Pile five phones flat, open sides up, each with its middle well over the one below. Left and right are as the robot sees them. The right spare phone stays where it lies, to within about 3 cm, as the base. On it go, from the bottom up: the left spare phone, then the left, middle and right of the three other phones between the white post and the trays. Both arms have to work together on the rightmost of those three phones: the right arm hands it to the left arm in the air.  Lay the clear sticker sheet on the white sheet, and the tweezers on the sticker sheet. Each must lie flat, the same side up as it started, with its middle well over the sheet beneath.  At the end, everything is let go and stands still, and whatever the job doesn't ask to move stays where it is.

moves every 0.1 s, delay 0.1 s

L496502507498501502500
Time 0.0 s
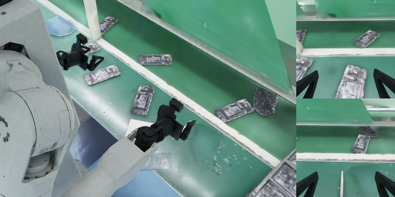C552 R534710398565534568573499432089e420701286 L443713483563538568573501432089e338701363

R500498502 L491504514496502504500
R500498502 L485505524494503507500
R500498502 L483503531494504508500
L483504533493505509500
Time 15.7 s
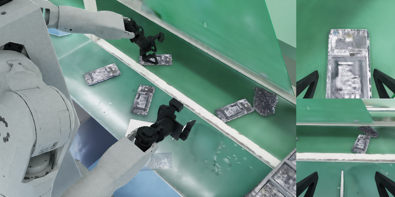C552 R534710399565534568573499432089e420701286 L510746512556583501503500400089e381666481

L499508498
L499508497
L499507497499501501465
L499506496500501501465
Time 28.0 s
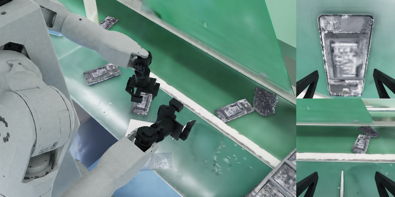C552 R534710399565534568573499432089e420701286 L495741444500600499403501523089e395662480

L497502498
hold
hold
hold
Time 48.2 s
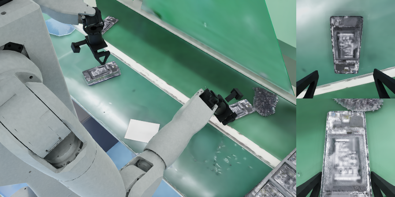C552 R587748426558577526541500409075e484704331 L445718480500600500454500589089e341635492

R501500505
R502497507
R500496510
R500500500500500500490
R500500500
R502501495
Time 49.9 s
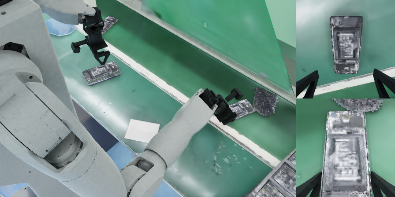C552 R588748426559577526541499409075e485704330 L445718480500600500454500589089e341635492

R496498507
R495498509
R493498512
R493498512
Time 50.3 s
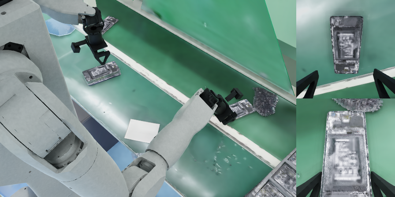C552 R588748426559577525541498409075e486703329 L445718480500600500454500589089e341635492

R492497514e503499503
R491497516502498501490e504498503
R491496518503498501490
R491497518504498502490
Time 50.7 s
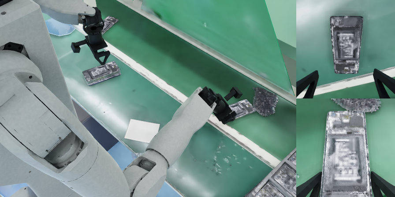C552 R587747426560577522540495408075e487703330 L445718480500600500454500589089e341635492

R491497517504498502490
R491497517504497502490
R491497517505497502490
R491497517505497502490
R491497517505497502490
R491497517505497502490
R491497517505497502490
R491497517504497502490
R491497517505497502490
R491497517505497502490
R491497517504497502490
R491497517504498502490
R494495511505498502490
R497494505505497502490
R498493503504497502490
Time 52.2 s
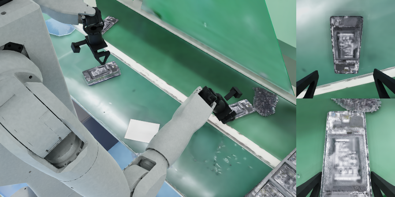C552 R587747427560577522539495408075e487703330 L445718480500600500454500589089e341635492

R498491504502498501490
R498488505
R498486505
R498486505
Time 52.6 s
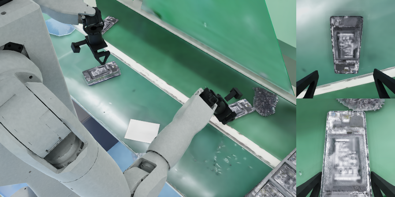C552 R587747427558578526542499409075e487703328 L445718480500600500454500589089e341635492

R497482506e504498499
R497478507e504498500
R496479508
R500500500500500500490
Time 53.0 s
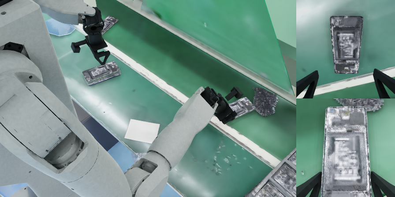C552 R587746427557578526541500409075e488703328 L445718480500600500454500589089e341635492

R500500500
R501502499
hold
R500499502
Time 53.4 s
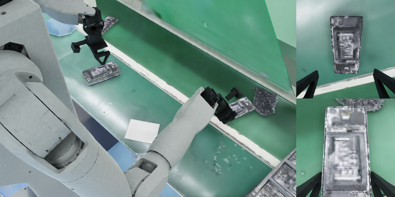C552 R587747427557578526542500409075e488703328 L445718480500600500454500589089e341635492

R499498503
R499498503
R499497505
R498496508
R498494511
R498493512
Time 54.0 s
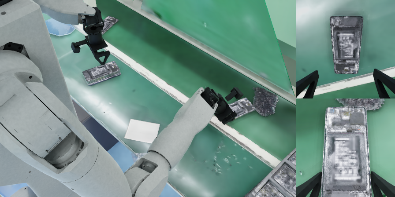C552 R587747426557579525541499409075e488703328 L445718480500600500454500589089e341635492

R496491516
R495490518
R495490519503499499490
R494489520503498499490
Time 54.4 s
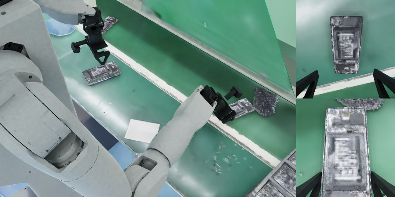C552 R586747427557579522540496408075e488703330 L445718480500600500454500589089e341635492

R495487520504498499490e504498506
R496486519504499500490
R497486519504499500490
R498487517504499500490
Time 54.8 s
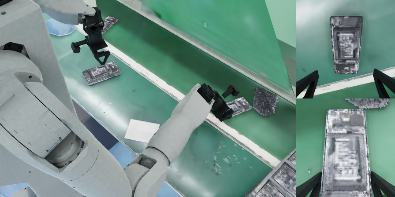C552 R584747429557579522541496409075e488703331 L445718480500600500454500589089e341635492

R498487515504499499490
R500487512504499499490
R501487511503499499490
R502487511503499499490
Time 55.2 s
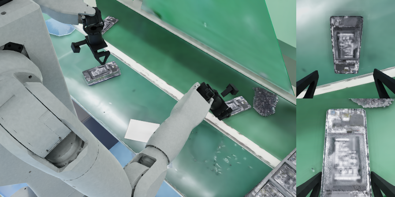C552 R583747431556580522541496409075e487703332 L445718480500600500454500589089e341635492

R502488511503499499490
R502490509503500499490
R503492505
R503494502
R502496500
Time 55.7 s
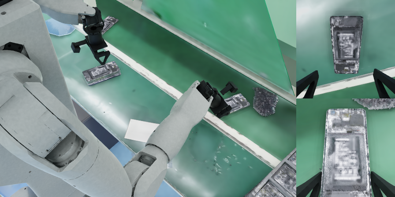C552 R582746433555580525542499409075e488702333 L445718480500600500454500589089e341635492

R501497500
hold
hold
hold
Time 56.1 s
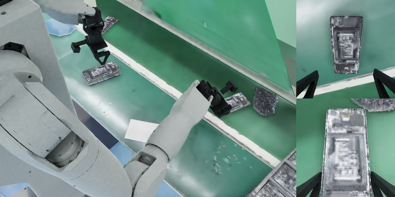C552 R583745434556579525542499409075e488702333 L445718480500600500454500589089e341635493

R497494503500497500490 L503500499500495502500
R494487506500495500490 L505499498499491503500
R486480508500489500490 L512498496497486504500
R479479508500485500490 L514499495496483505500
R476482503500482500490 L515498495496482505500
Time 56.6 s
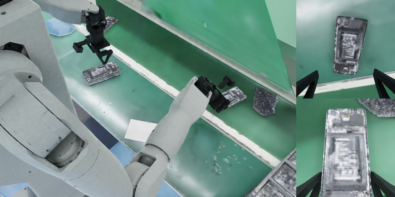C552 R578740438552579531552500414075e489702330 L446717479495600496441500581089e344635493

R476487499499482500490e527489460 L515498494496482504500
R477491495499482500490e534484456 L515499495496481504500e516511500
R477492493499480499490e538479456 L514499495496481504500e515512499
R478488494499479498490e538476459 L514501493494481504500
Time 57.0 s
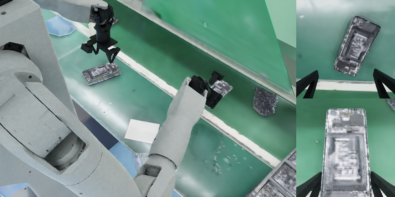C552 R567736440543580542569501427075e496700320 L451716478491599490424500565089e351636494

R479487494499480498490e539472463 L511503491493481505500
R479488495499480499490 L512502493494481504500
R480489496500480499490 L514499494495481503500
R481491497500481498490e536467479 L513499494494481502500
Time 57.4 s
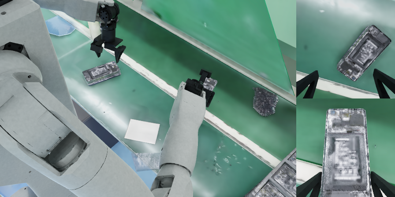C552 R554733439527580554589501454075e510689306 L457715475490597478408500539089e356639494

R481492499500482499490e536466484 L512501493493481502500
R482490499499481499490 L512502493493481502500
R485488500500482498490 L513501494493481501500
R483490503501483498490 L513500493493481501500
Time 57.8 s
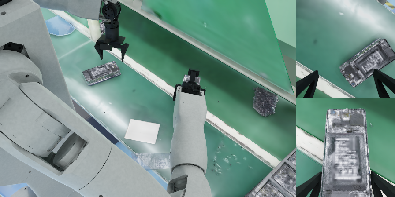C552 R543732439511580559598501480075e522679300 L461714473495594467401500513089e357641494

R478494503501482500490e523474499 L512501493493481501500
R477496502500481499490e523474502 L512502493493481500500
R478494503500481499490 L512502493493481499500
R484490505501482498490 L511501494493481499500
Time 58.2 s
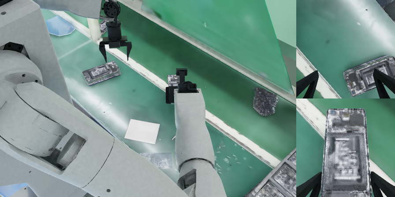C552 R531732439494580559600502507075e529671300 L467713471506591458401500486089e357643493

R483491507502482499490 L511501495494480499500
R478495505501482500490 L510502495494480499500
R478497504500482500490 L509503495493481499500
R478497505500482500490 L510504491493482498500
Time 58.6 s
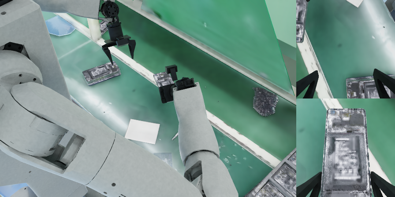C552 R522730441479580557594501534075e534665303 L473712469521586454409501459089e354646492

R478496506501482499490 L511505491494481498500
R479494508501483499490 L512509488494482497500e491521488
R479495507501484500490 L512512488495484497500e493523487
R485496507501489501490 L508514488496488499500
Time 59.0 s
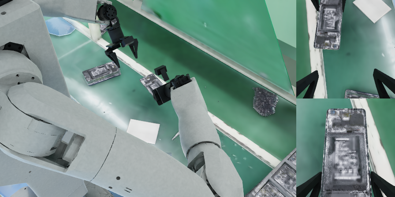C552 R513730441466580549582500557075e536663308 L479712468538581456423502437089e351650489

R490497505500493500490 L504515485496494501500
R492499503500494500490 L506512487498498500500
R492499503500494501490 L507511491499498499500
R494499503500496501490 L506509494
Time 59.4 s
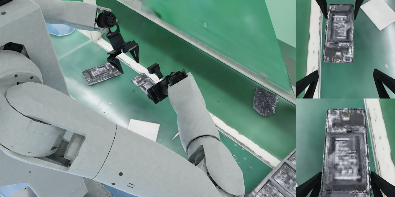C552 R507729442460580544575500567075e538662311 L482716464543579456428500430089e351655486

R496499503500497500490 L503509494
R496499502500496500490 L504508495499498501500
R495500501500496501490 L505508495
R494499503500497501490 L504509494
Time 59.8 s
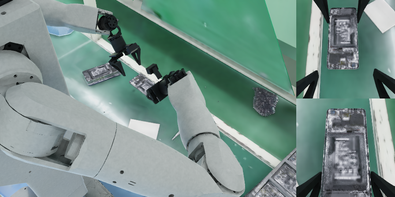C552 R506730442458580542571501571075e538661313 L483719462544579457429500429089e352657486

R497499503 L503506496
R499499502 L501504498
L500503500
L500503500
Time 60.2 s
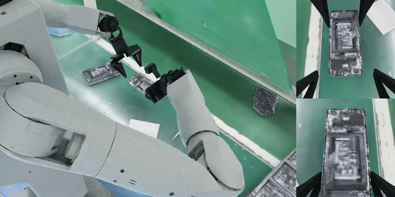C552 R505730442457580541569501572075e538661314 L484719461544579456430500429089e353658485

L500503500
L500502499
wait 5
L504510497500499499500
L507517495
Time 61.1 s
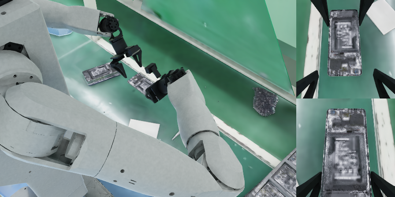C552 R505730443456580541569501572075e538661315 L485720461544579457430500428089e354659485

L507520492
L506516491
L505509495
L504506497
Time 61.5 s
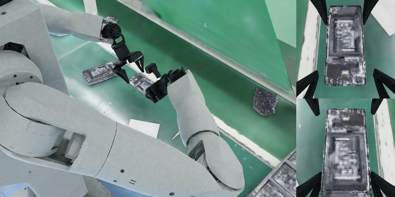C552 R505730443456580541569501572075e538661315 L487727459544578457431499427089e356662483

L504506497
L504507496
L504507495
L503506496
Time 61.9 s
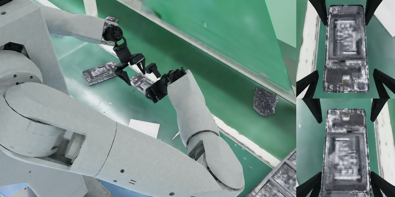C552 R505730443456580541569501572075e538661315 L489729458545578457431499427089e358663482

L502505497
L502506496
L502504497500500500465
L501502498500500500465
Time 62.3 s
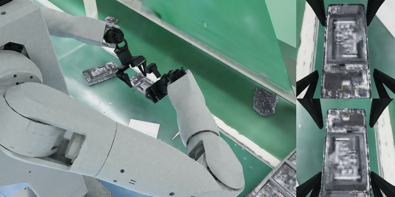C552 R505730443456580541569501572075e538661315 L490731457545578457431499427083e359665482

L500500499500500500478
L500500499500500500479
L500500499500500500479
L500500500500500500479
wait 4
R499500500500500500516
R500500500500500500516
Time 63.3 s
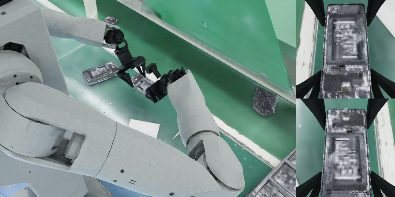C552 R505730442456580541569501572075e538661315 L490731457545578457431499427075e359665482

R499500500500499500515
hold
R500502499 L501498500
R500502498 L501498500
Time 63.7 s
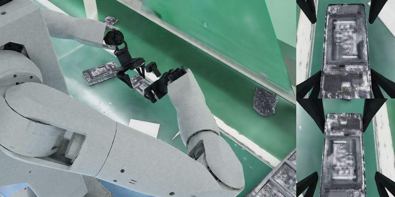C552 R505729443456580541569501572089e538661315 L489733456544579457431499427075e359665482

R500502499
R504496496
R507489493
R513485487500502499500 L494497503500496500490
R521485483500505499500 L487495505500492500490
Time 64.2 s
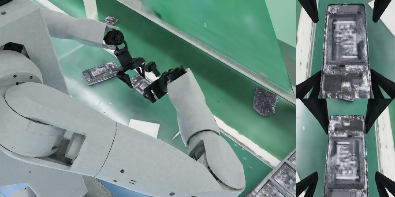C552 R504728442455579541568501573089e538661314 L489732456544579457431499427075e359665482

R525489478499508499500 L476493507500486500490
R525493476499509499500 L467497510499483501490
R523498473498510499500 L462500509499481501490
R523501472498510499500 L462501508499481502490
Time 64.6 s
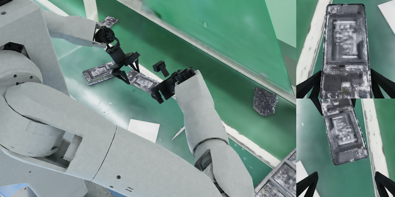C552 R514721436461580546575500566089e540656304 L483728461554578468448501414075e347664480

R523503472498511499500 L462501506499482502490
R523503472497511499500 L463502506499482501490
R524503473497511499500 L464502507499482501490
R523503474498511499500e493496472 L462504506498482502490
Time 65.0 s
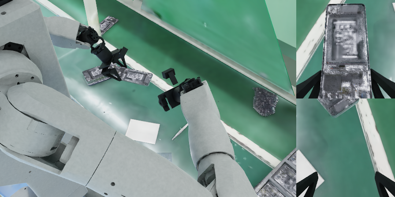C552 R522721426469581549584500554089e539652293 L471727465560578484473501404075e332662475

R523504473498512499500e492496472 L462504505498482502490
R521508470497512499500 L463504506499482501490
R519510468496511500500 L464505505499482501490
R522507471497511500500 L465504504499482501490
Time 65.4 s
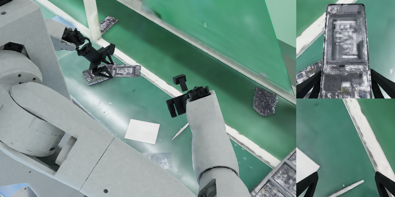C552 R531722417478583552592500539089e537650284 L458727470562578500500500400075e319659471

R524504474498512499500 L465504505499482501490
R524504473498512499500 L465505505499482501490
R522503473498511500500 L465507507500482501490
R520505473497510500500 L468509505500483501490
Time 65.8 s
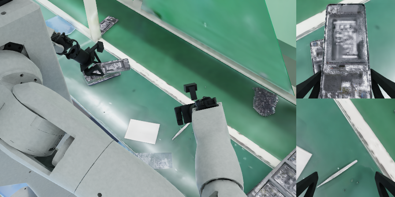C552 R540723408487584553597500524089e536645276 L446728474560579517527500404075e310654467

R513504482498507500500 L478507502499490500490
R511502486498506499500 L486510500499494500490
R510502488499505500500 L490511502500495500490e495504492
R509502488499505500500 L491512503500495500490e496506492
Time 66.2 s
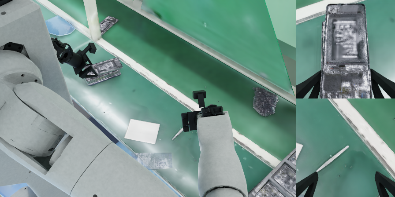C552 R547724401493585552599500514089e535642271 L438731475556579524541499409075e305652465

R508502489499504500500 L492514499499496500490
R508501491499503499500 L493512497499497501490
R506501493499503500500 L497507499
R505501494499503500500 L500503498
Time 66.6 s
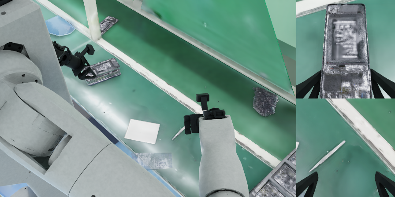C552 R549724398495586551600500509089e534640269 L435736476554579528546499411075e304653463

R506502492499503500500 L500503499
R507501492499503499500 L500503499
R506501493 L500504499
R504501495 L500502499
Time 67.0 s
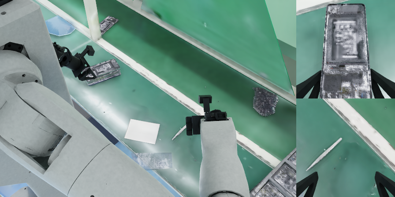C552 R551724396497586551600500506089e534639268 L435736476554579527546499411075e304654462

R501501497
R501501498
hold
hold
R496500497500496500500 L500500500501500500515
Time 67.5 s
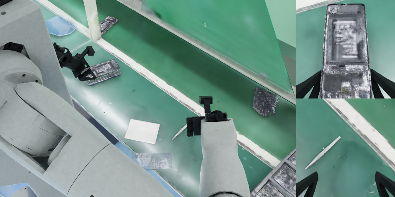C552 R551724395498586551600500505089e534639267 L435737476554580528547499412075e304654462

R491500494499491500500 L500500500501500500515
R487499491499486500500 L500500499500501500514
R482499490499482500500
R481498490499481499500 L499493500
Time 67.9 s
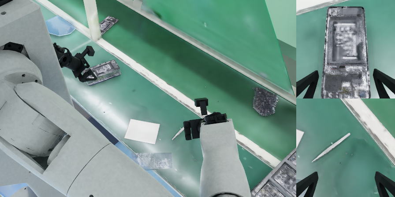C552 R546725392489587549598501520089e534637266 L435737476555579528546499411089e304654462

R482498490499481498500 L500485500
R481498491499480499500 L496477505
R481498491499480499500 L490473511
R481498491499481499500 L482479518
